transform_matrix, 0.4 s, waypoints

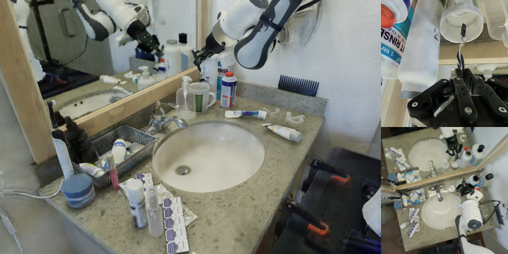R 722 -212 211, 72 -13 -68, 11 99 -7, 13. Camera 112 573 503, 55 -66 -51, -77 -64 -1
matrix: -0.682 0.110 0.723 0.722 0.022 0.991 -0.130 -0.212 -0.731 -0.072 -0.678 0.211; gripper: 0.013

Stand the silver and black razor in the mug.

matrix: -0.659 0.083 0.748 0.735 0.000 0.994 -0.110 -0.211 -0.752 -0.072 -0.655 0.213; gripper: 0.000
